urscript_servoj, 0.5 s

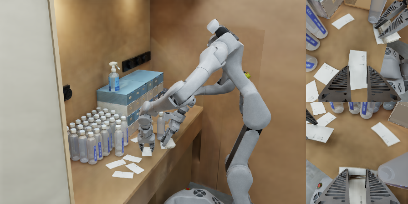R joints -79 -18 -23 -127 30 -62 -30, 307 -80 20, 45 13 -88, 26 -96 -1, 49. L joints -1 61 92 -106 -28 26 -32, 390 100 56, 4 -46 -88, -100 -8 0, 52. Camera 124 1776 991, 13 -93 -34, -99 -14 0
servoj([-1.3768, -0.3123, -0.4057, -2.2154, 0.5154, -1.0788, -0.5198]) # right
rq_move(151) # right
servoj([-0.0186, 1.0701, 1.6011, -1.8541, -0.4806, 0.4572, -0.5514]) # left
rq_move(145) # left

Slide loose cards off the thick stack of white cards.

servoj([-1.3951, -0.2869, -0.3665, -2.3512, 0.5723, -1.2120, -0.5858]) # right
rq_move(150) # right
rq_move(154) # left
